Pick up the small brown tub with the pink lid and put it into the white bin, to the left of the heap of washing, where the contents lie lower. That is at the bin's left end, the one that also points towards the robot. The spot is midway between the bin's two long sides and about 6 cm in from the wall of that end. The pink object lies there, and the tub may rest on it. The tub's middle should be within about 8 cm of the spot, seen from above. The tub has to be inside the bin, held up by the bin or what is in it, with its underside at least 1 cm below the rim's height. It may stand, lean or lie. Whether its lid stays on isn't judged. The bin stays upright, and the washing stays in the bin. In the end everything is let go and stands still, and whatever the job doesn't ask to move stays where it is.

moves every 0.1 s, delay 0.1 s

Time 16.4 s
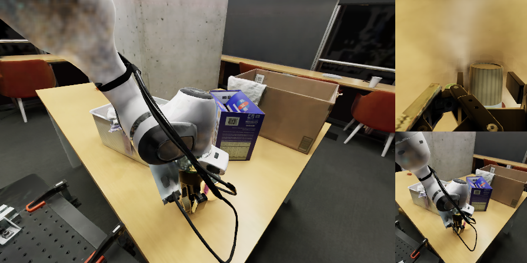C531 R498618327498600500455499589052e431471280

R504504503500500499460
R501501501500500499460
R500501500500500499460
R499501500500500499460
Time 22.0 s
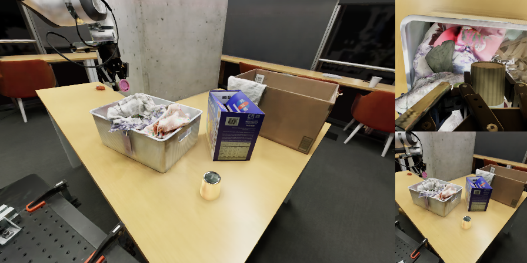C531 R419565424514599495541499591041e397478309

R509508504498502498490
R509505501498502499490
R508504500
R508502500
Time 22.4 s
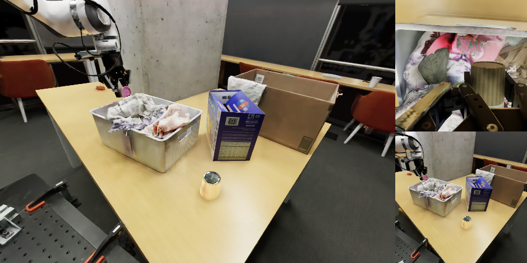C531 R419571426514599494543500590041e397483312

R508501501
R508499502
R508499502
R508499502
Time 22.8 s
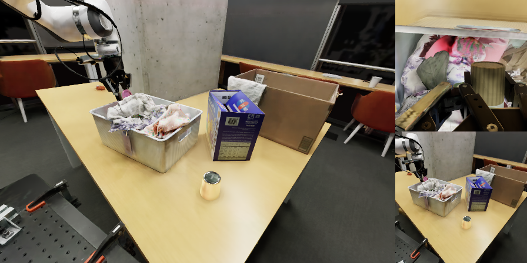C531 R420575426513599492544501590041e398485313

R508498502
R508495502
R508493502
R508490501
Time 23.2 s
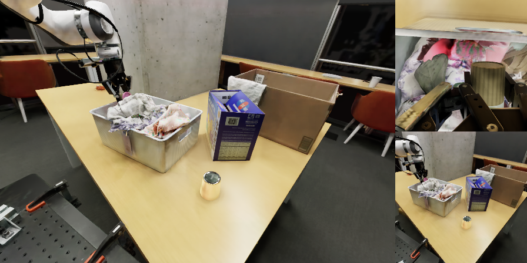C531 R419577426513599492544501590041e398486314

R508489501
R508489501
R508489501
R507490500
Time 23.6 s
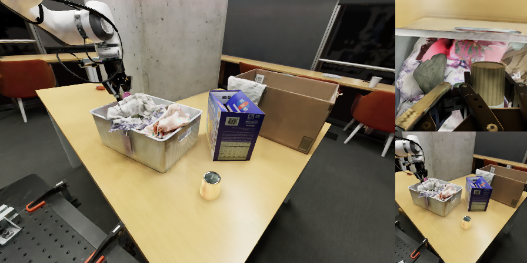C531 R420577426514599493544500590041e398486314

R505493498
R503496496
R501498495
R500499495
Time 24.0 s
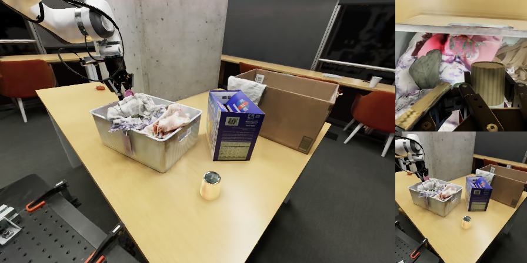C531 R422575427515599494544499590041e398486314

R500499496
R500499497
R499499498
hold
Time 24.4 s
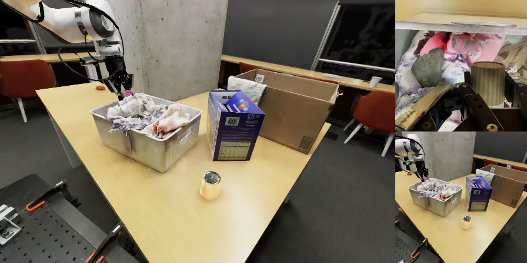C531 R422575426515599493544500590041e398486314

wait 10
R500503499
R500506499
R500508499
R500510500
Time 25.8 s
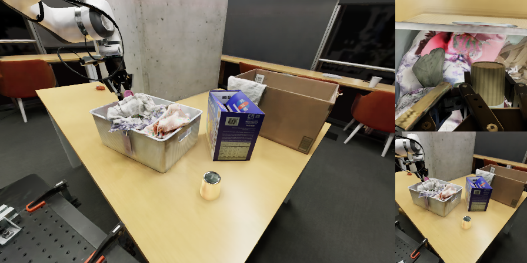C531 R421575426515599492544500590041e398486314

R500511501
R501511502
R501512504
R501514505
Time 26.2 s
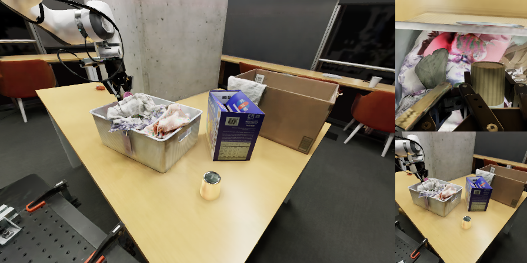C531 R421577425515599491544502590041e398486314

R501513506
R501515507
R502516509
R502516510503500499490
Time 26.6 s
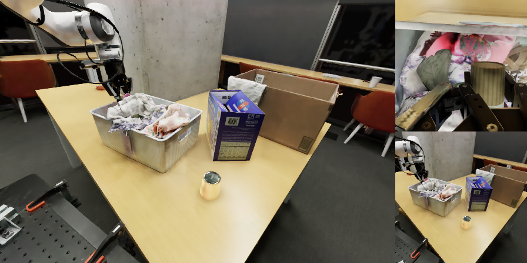C531 R421579424514598490544503590041e398486314

R503517510503500499490
R503517510503500499490
R502516510503500499490
R502517510504500499490
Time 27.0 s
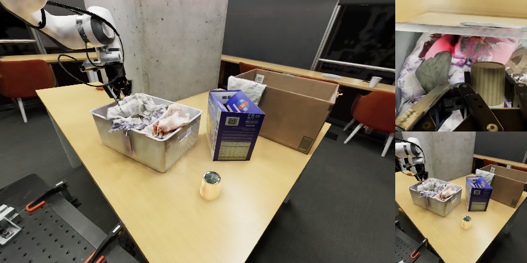C531 R421581423514598489544503590041e398487314

R503517510504501499490
R503516510504501499490
R503517510503501499490
R503517510503501499490
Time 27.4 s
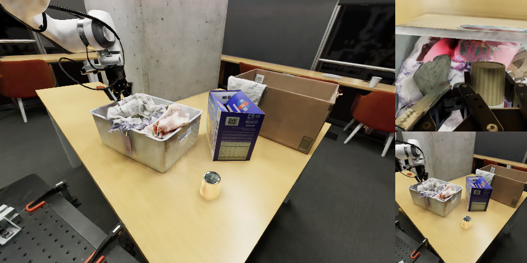C531 R421584423514598490543503590041e398487315

R503516510503501499490
R503517511504501499490
R504517511504501498490
R504516511504501498490
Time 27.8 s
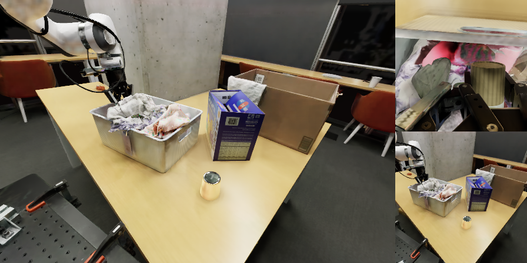C531 R420586423514598490543503590041e399488315

R504517510503501498490
R503517510503501499490
R503516510503501499490
R503517511504501499490
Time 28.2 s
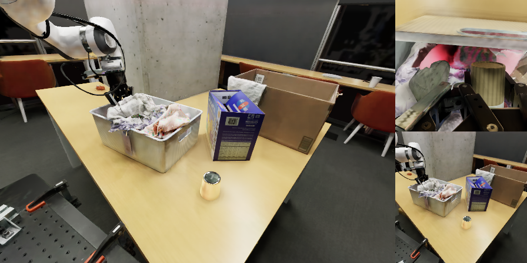C531 R421589423514598490543503590041e399489315

R503517511504501498490
R503517510503501498490
R503518510503501498490
R503519510503501498490
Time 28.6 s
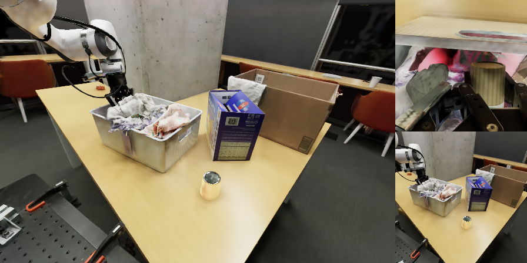C531 R421590424514598490543503590041e399490316

R503520510503501498490
R503522510503501498490
R500500500500500500490
hold
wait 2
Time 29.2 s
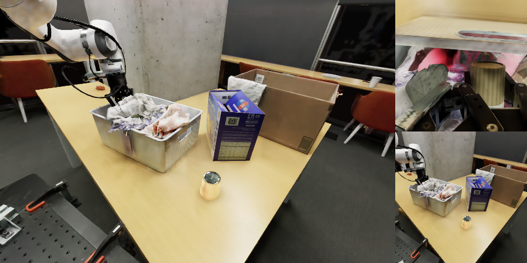C531 R421590424514599490543503590041e399490316

R500502500
R500502500
R500502500
R499502500500500500524
R499502500500500500524
R498500500500500500524
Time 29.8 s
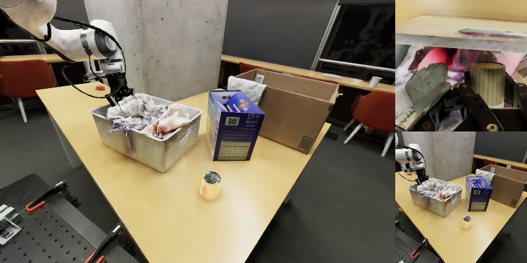C531 R421590424514598490543503590044e399490316

R498498501500500501517
R497488502500500501508
R496478503
R495464505
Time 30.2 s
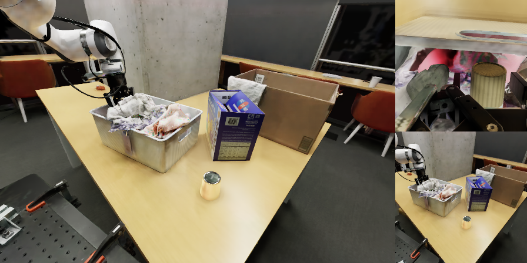C531 R420590423514598489543503590064e398489316

R494454506
R493449507
R492449508
R493454507
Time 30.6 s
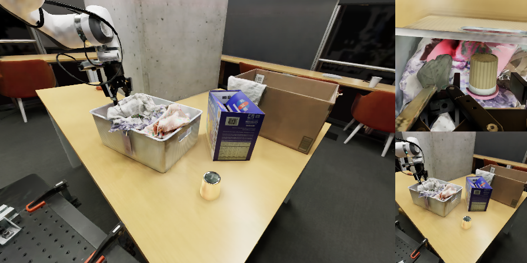C531 R419578424514598489543503590064e397487315

R494459508
R496468507
R497476506
R499486505
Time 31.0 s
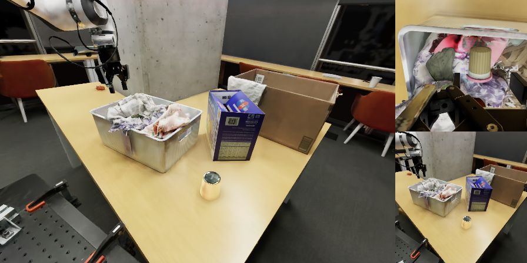C531 R417566425514598489543503590064e395485314

R500493505
R501497504
R501498504
R501499504
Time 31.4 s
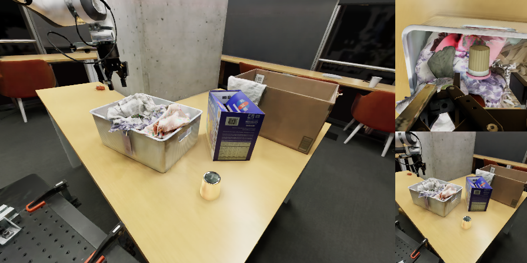C531 R416564425514598489543504590064e395485314

R501499504
R501500504
R501501504
R500502503
R500503503
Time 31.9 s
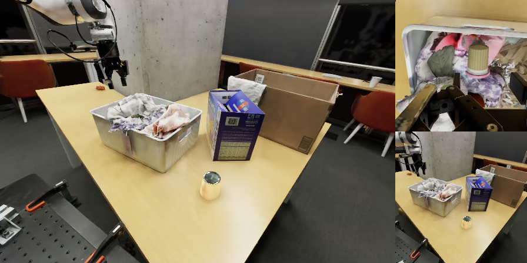C531 R417563426514598490543503590064e395485314

R500502502
hold
hold
hold
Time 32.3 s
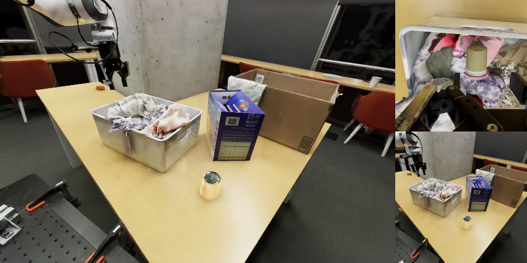C531 R417564427514598490543503590064e395486315

hold
hold
hold
hold
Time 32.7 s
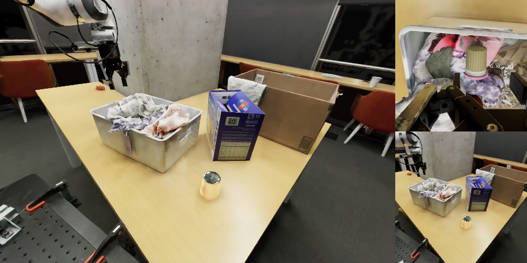C531 R417563427514599490543503590064e395486315

hold
hold
hold
hold
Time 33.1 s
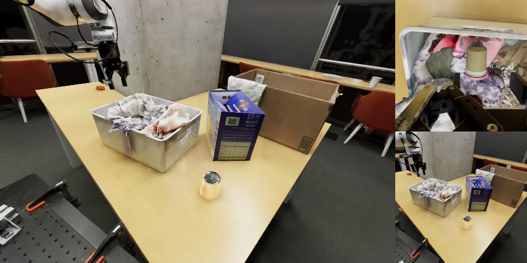C531 R417563427514599490543503590064e395486315

hold
hold
hold
hold
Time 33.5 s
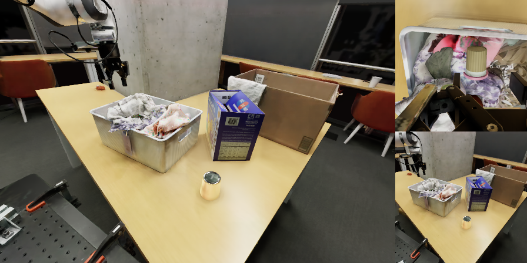C531 R417563427514599490543503590064e395486315

hold
hold
hold
hold
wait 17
done
